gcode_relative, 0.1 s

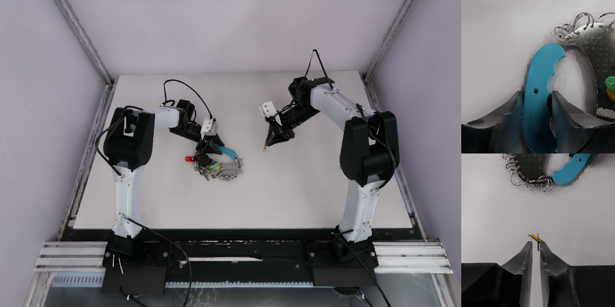R 347 -107 121, -21 76 -61, 96 26 -1, 3. L 382 64 19, -19 -91 -38, -98 21 -2, 28. Camera -115 -1 853, 49 3 -87, 0 -100 -3

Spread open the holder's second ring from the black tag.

T1 G91 G1 X0.1 Y-1.8 Z0.4 A0.0 B-0.1 C-0.3 S0.0
T2 G91 G1 X-1.1 Y0.0 Z0.4 A-0.1 B0.2 C0.0 S12.8
